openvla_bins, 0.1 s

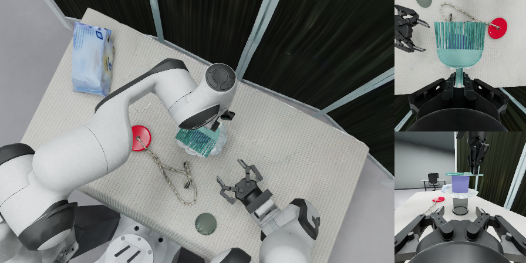R 106 129 1172, -63 -74 26, 78 -62 12, 85. L 51 -62 1095, 0 18 98, -85 -52 9, 18. Camera 1271, 0 -19 -98

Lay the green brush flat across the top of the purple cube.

128 128 128 128 128 128 255 128 128 128 128 128 128 0
